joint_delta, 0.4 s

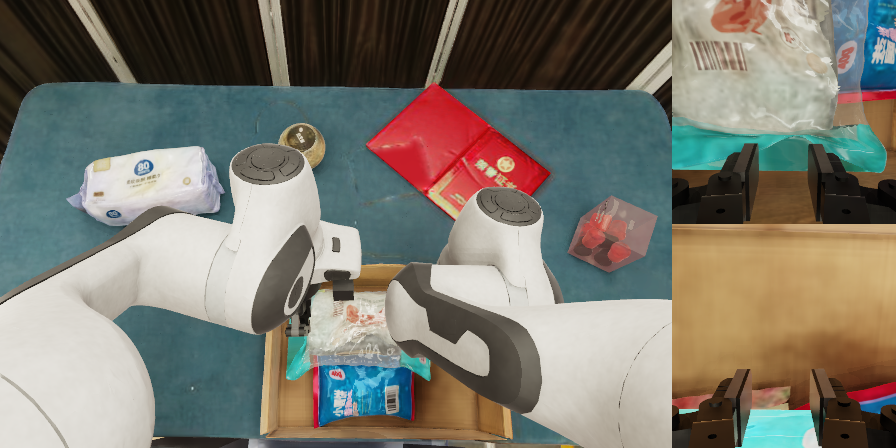R joints 13 -7 0 -165 10 141 46, 268 -173 77, -30 5 -95, -95 -6 29, 30. L joints -4 -13 -28 -155 -23 129 27, 274 41 144, -28 -6 -96, -96 -5 28, 26. Camera 160 -12 849, 35 1 -94, 5 -100 0

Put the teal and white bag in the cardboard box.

R520519517517527501522500 L552529514579560475441513
